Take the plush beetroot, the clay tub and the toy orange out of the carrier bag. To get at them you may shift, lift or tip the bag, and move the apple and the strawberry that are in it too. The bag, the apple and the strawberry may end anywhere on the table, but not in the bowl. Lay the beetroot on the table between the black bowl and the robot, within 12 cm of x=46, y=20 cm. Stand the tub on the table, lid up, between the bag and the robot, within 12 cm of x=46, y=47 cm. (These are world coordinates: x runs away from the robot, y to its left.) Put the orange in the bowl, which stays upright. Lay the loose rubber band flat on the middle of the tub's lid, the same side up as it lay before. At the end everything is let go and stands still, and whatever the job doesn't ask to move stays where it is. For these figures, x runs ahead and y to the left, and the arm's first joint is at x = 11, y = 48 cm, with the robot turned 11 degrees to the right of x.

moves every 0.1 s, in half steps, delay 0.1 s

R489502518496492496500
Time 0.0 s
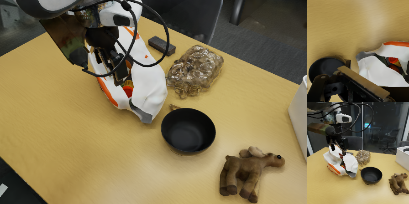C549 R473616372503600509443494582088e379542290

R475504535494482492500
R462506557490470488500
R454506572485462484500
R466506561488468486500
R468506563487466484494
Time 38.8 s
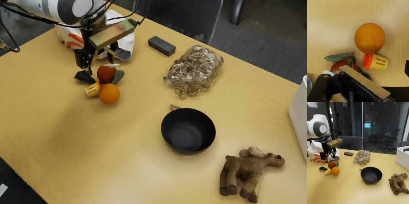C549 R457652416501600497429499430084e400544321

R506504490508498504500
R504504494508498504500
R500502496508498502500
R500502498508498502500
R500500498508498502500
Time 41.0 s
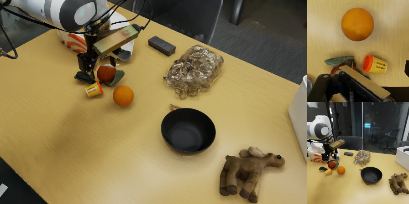C549 R460653414500600501429500430084e400544319

R558558490502506500500
R558558490502506500500
R556556492502506500500
R548556496502506500500
R542558497
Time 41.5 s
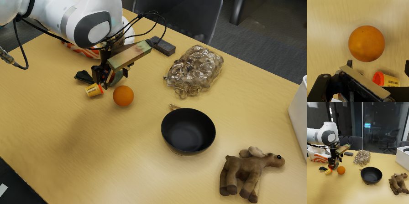C549 R470664410500600503425502434084e404546324

R530560501
R520560503
R514560504
R510558504
R508544504
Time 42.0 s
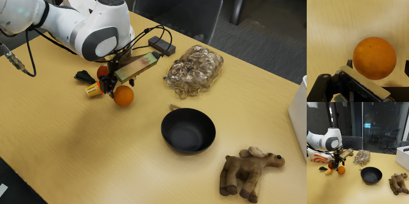C549 R473673410500600503424502435084e407548329

R506540504
R506536504
R504534504
R504528504
R504526504
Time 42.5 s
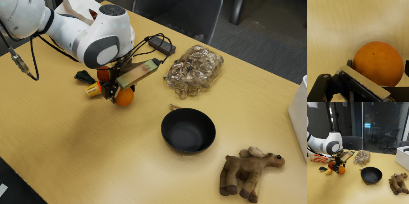C549 R474680410500600503424502435084e408550333

R504526504
R504526504
R502528504
R502528504
R502522504
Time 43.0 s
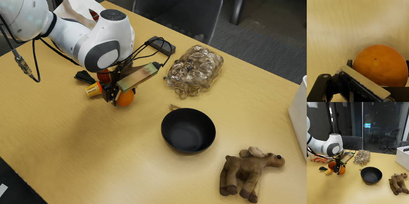C549 R474682410500600503424502435084e409551334

R500516506
R500512506
R500508506
R500508506
R500508506
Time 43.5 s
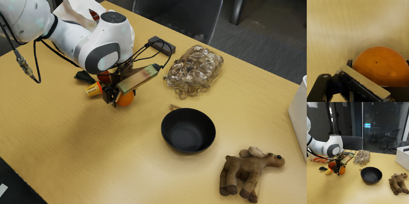C549 R474684410500600503424502435084e410552335

R500508504
R502506504
R502504502
hold
R502498504
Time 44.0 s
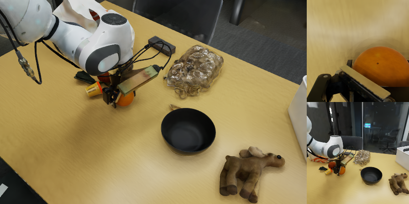C549 R474685410500600503424502435084e410552336

R502498504
R502498504
hold
hold
hold
hold
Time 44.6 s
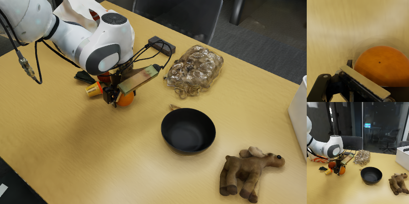C549 R474685411500600503424502435084e410552336

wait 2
R498500498500502502460
R498498498500502502460
R498498498500500500460
R500500496500500500460
R500500496498500500460
